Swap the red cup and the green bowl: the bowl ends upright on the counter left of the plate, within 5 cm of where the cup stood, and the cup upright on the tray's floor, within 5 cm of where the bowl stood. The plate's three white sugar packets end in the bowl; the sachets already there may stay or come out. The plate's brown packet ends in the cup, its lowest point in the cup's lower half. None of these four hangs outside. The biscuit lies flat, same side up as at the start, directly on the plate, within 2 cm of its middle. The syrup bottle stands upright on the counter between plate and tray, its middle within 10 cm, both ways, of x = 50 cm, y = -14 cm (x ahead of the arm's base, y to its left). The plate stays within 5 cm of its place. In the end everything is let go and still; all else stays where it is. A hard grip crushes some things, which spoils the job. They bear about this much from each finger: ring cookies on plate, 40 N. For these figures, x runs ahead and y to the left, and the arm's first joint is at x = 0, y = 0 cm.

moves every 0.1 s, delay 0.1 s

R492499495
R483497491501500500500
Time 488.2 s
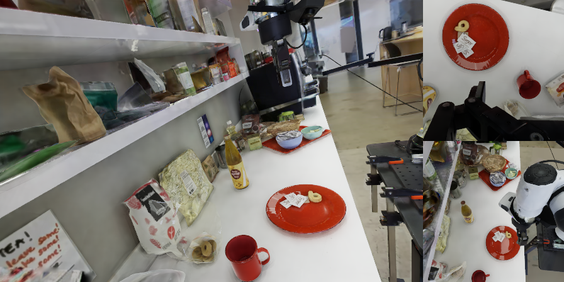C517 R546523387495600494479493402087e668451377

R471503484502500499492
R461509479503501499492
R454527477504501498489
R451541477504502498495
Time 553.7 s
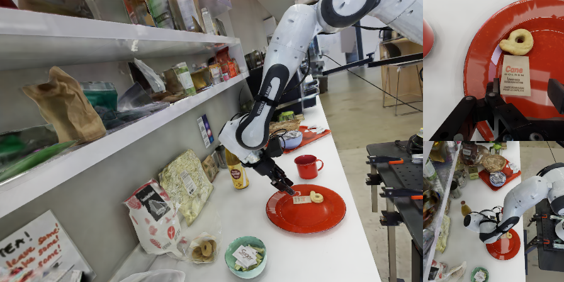C517 R545621419554583486476500403057e596485406

R507497496499501497500
R507497496499501497500
R507497497499501497500
R505497497
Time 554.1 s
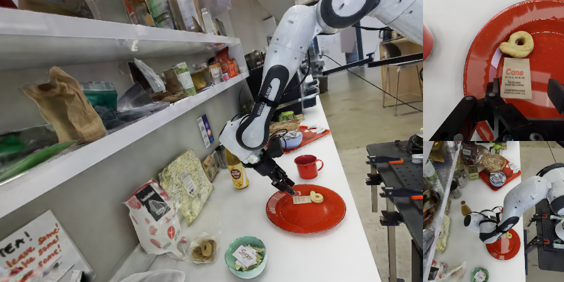C517 R546621419554583486475500403057e596485406

R503498498
R501499498
hold
hold
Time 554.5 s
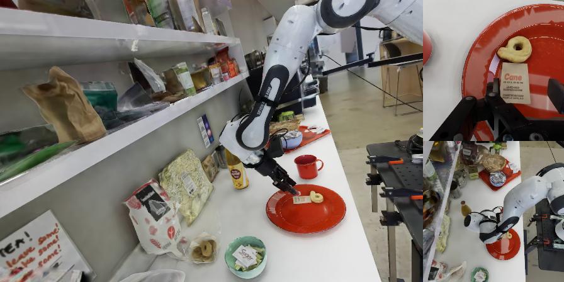C517 R547621418556582485475500403057e596485406

hold
hold
hold
hold
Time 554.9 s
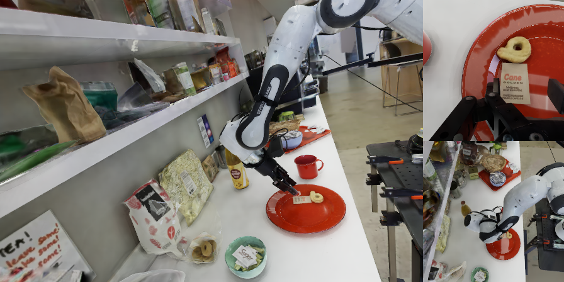C517 R547621418556582485474499403057e596486406

hold
R501509501
R502518501501498500500
R502526501
R501532502
R498529502
R497524503
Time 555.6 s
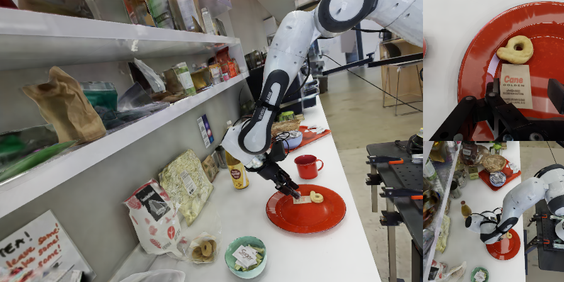C517 R549626417557581484474499403057e595488407

R495518504
R494513505502498502500
R494511505502498502500
R495511505502498502500
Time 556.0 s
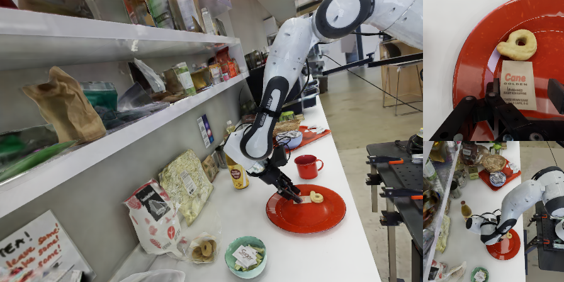C517 R549630417557581484475499403057e593491408

R496510504
R496509504
R496508504
R496507504
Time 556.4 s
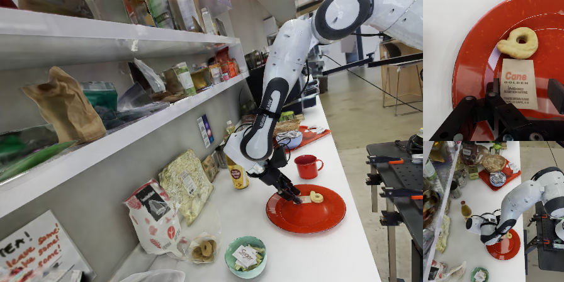C517 R549631417557581484475499403057e593491408

R496507504
R496507504
R497506503
R498504502
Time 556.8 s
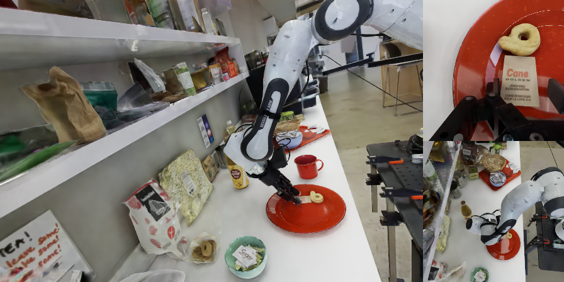C517 R548631418556581485475499403057e593491408

R499502501
R499502502
R500501502
R500501502
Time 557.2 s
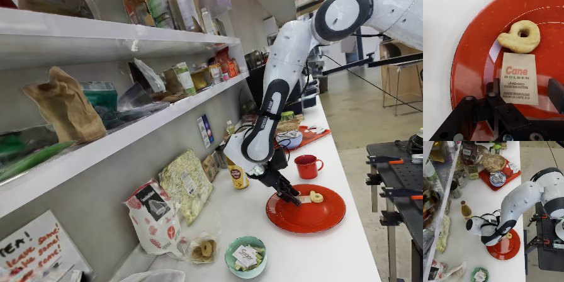C517 R547632418556582486476500403057e592492407

R501500502
R501500502
hold
hold
R500500500500501500488
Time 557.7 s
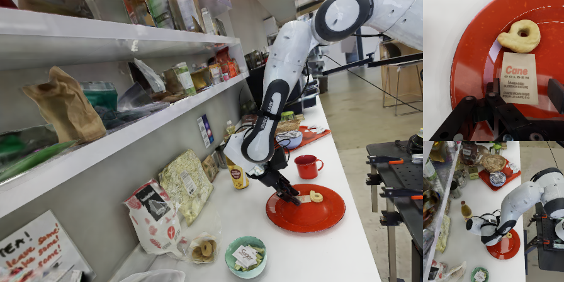C517 R548632418556582487476500403057e592492407

R500500499499501500488
R500500499499500500460
R501499496499500500460
R501499496499500500460
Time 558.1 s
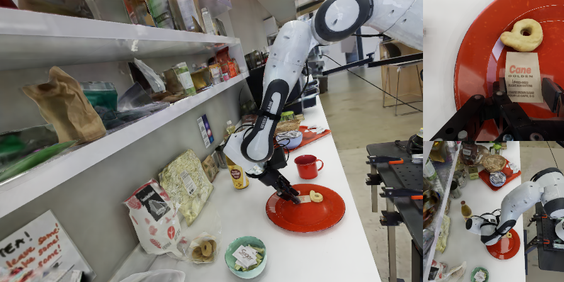C517 R547632419556582487476501403044e592492407

R501499496499500500460
R502499496
R502499496
R502499496
R502499496
R502499496
R502499496
R502499496
R502499496
R502499496
R502499496
R502499496
R501491497
R500483497
R499473497499500501490
R499463497499500503490
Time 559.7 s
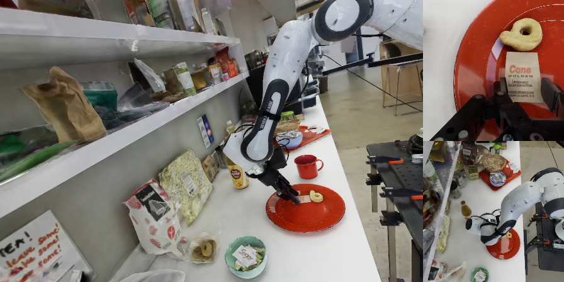C517 R546631420555582487476501403043e593490407

R502452499500500507490
R508444500501500510490
R520436511502500515490
R531432523502500518490
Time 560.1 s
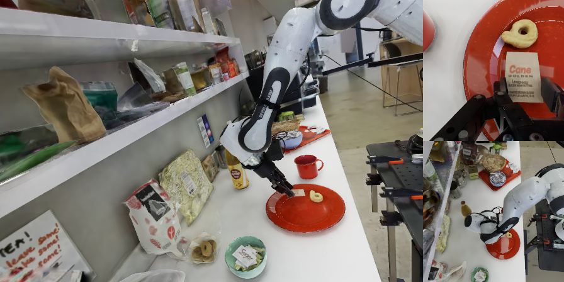C517 R543622421550586490476502403043e598484406

R545434538502500521490
R554438548502499523490
R561452555503498524490
R564463557503498524490
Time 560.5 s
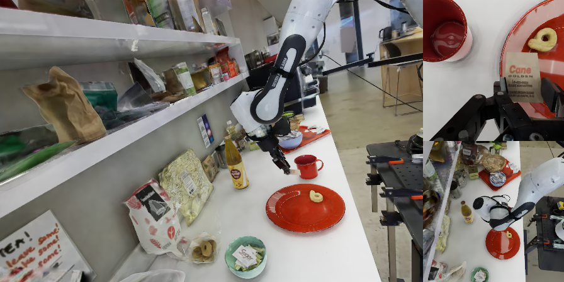C517 R551605438528596494474502403043e616467404

R559480549503498522490
R553491541503498521490
R540499526502498517490
R530503516501497513490
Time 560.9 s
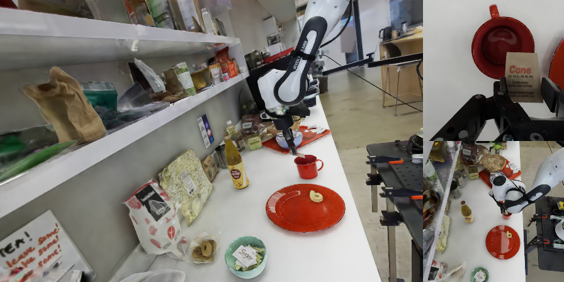C517 R565601455510600499474502404043e630459404

R518500504500497508490
R510497497499497505490
R506494493499498504490
R504493493499498503490
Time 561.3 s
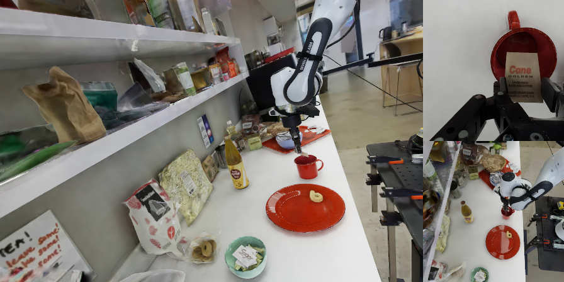C517 R569604459502600501474501403043e633458405

R505492493499498502490
R505492493499498502490
R505493493
R504494495
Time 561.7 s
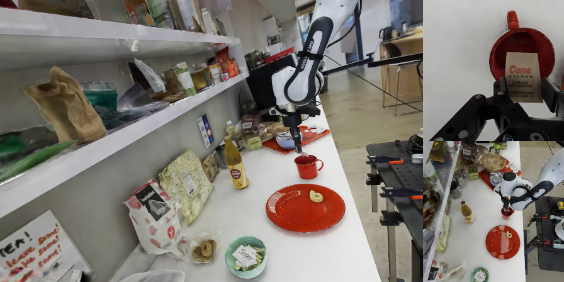C517 R570603458501600500475501403043e634458404

R503497497
hold
hold
R499502501
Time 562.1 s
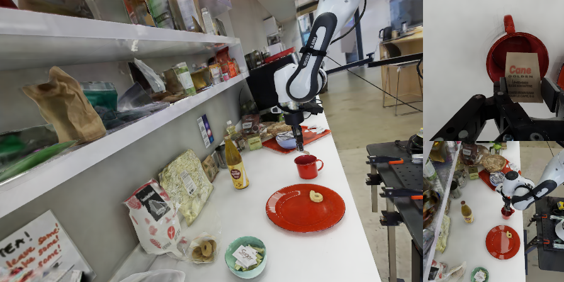C517 R571601457500600500476500403043e636456403

R498502501
R498502501
R498502501
R498502501
R499502501
R499502501
R499502501
R498509501
R497516501
R498521500
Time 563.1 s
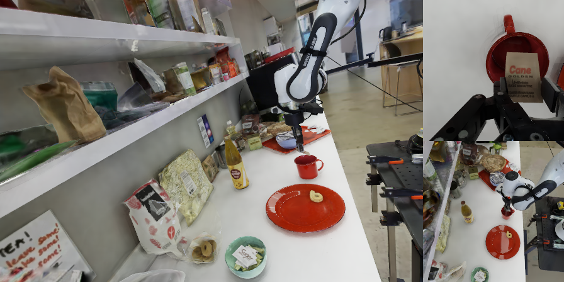C517 R571602457500600500476500403043e635457403

R501524499
R502524499
R504523499
R504521499
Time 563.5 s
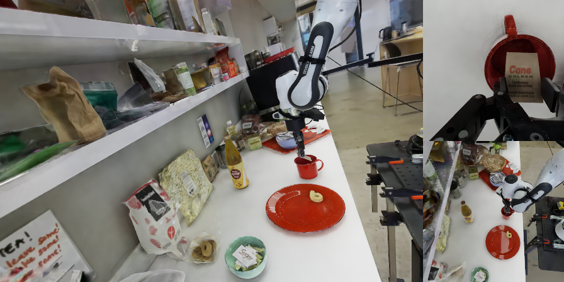C517 R571610457500600500476500403043e631459406

R504520500
R503518500
R502517500
R501511500
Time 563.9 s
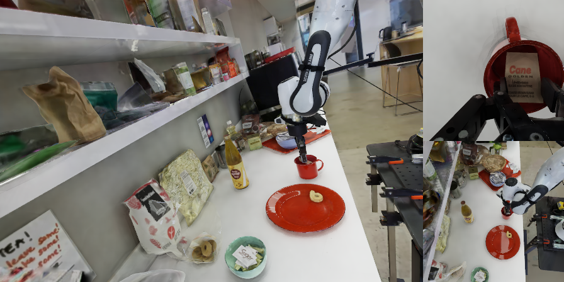C517 R572615457500600500475500403043e628461409

R500506500
R500502500
hold
hold
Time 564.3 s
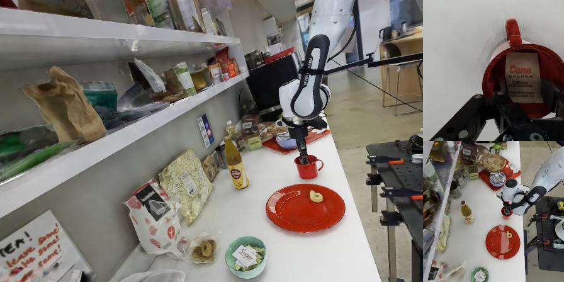C517 R572617456500600500476500403043e627462410

R499499501500500500514
R499499501500500500505
R499499501500500500505
hold
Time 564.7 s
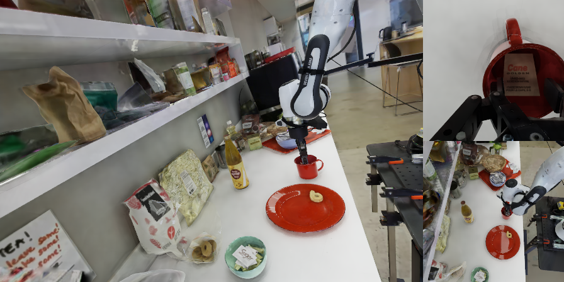C517 R572617456500600500476500403049e627462410

hold
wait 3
R501492499
R501484499
R501475499500499500500
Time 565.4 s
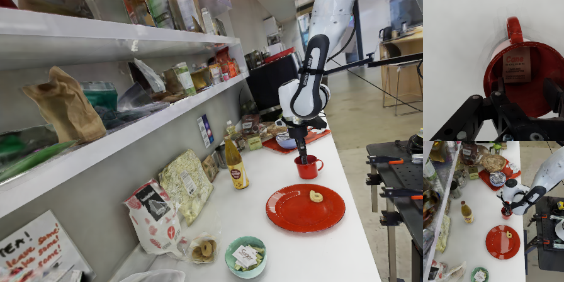C517 R572616457500600500476500403048e627462410

R502468498499498500500
R502469491499491499500
R502473484499485499500
R499481465500481499505
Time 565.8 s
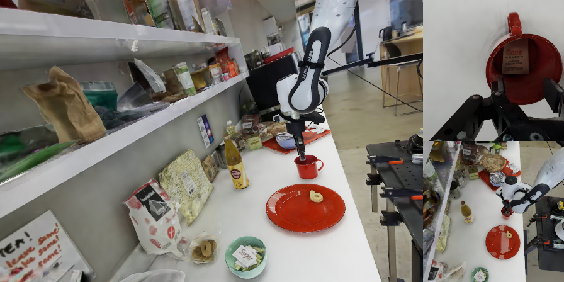C517 R570610457499600500480500402048e630460407

R497487448500480499505
R495493431500475498513
R493495421501470498510
R493504423501467499507
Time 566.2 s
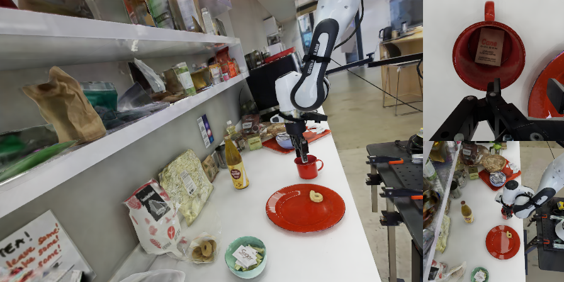C517 R566608440500600498506498400063e632458402

R494512430502467500500
R497523444502469500500
R498532455502472500500
R499533468501477500500
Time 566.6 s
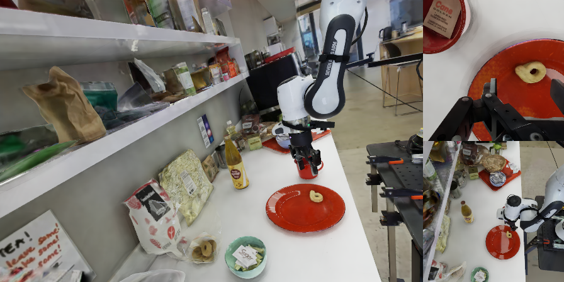C517 R563612420500600499537499407063e629458398

R498532477501482500500
R499522487501489500500
R499513494501494500500
R498506498501496501500
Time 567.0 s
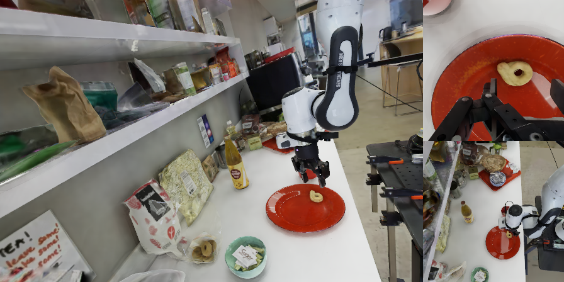C517 R563619415501600499549498413063e624461400

R498502501501497501500
R498501501
hold
hold
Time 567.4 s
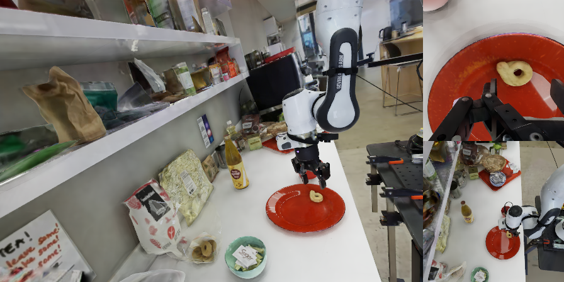C517 R562620414500600499551499414063e623461400

hold
hold
hold
hold
